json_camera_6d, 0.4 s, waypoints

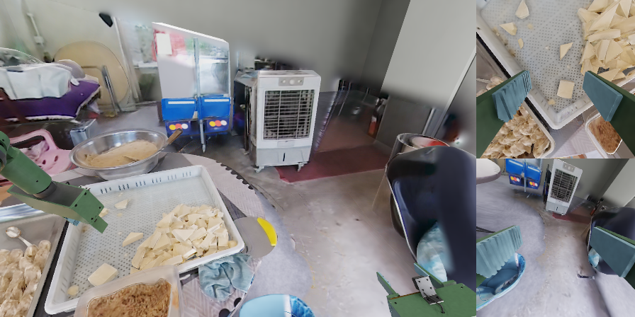R 399 287 558, 2 -16 99, 96 -28 -7, 86. L -363 157 551, 4 64 77, 97 18 -19, 67. Base. Camera 581, 2 -86 -51
{"right": {"position": [0.399, 0.287, 0.558], "rotation": [-0.288, -0.946, -0.151, 0.957, -0.281, -0.068], "gripper": 0.086}, "left": {"position": [-0.363, 0.157, 0.551], "rotation": [0.259, -0.748, 0.611, 0.965, 0.176, -0.193], "gripper": 0.067}, "base": [0.000, 0.000, 0.000]}

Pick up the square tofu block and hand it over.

{"right": {"position": [0.399, 0.287, 0.558], "rotation": [-0.289, -0.945, -0.151, 0.957, -0.281, -0.068], "gripper": 0.086}, "left": {"position": [-0.346, 0.248, 0.567], "rotation": [0.429, -0.510, 0.745, 0.903, 0.245, -0.352], "gripper": 0.067}, "base": [0.000, 0.000, 0.000]}
